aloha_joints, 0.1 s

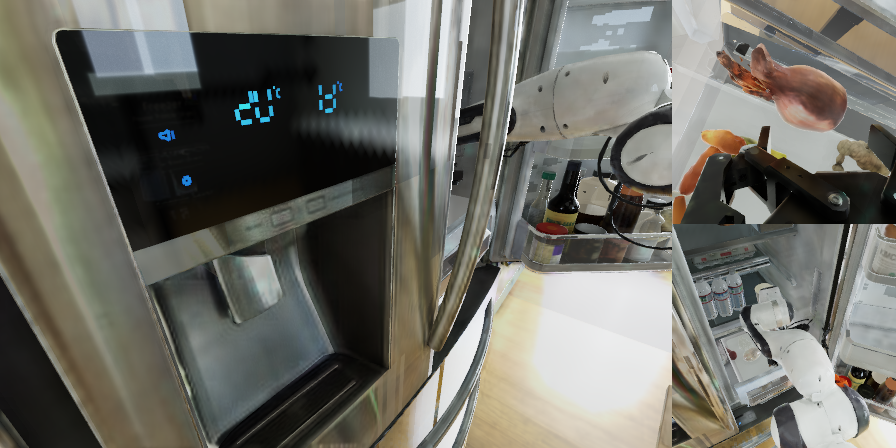R joints -13 43 6 -62 -7 81 -38, 629 -128 86, -40 0 -92, -44 87 20, 88. Camera 272 547 497, 67 -61 -43, -69 -72 -5
[-0.232, 0.754, 0.103, -1.078, -0.128, 1.418, -0.656, 1.00]

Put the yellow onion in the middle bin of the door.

[-0.192, 0.840, 0.085, -1.000, -0.194, 1.310, -0.653, 1.00]
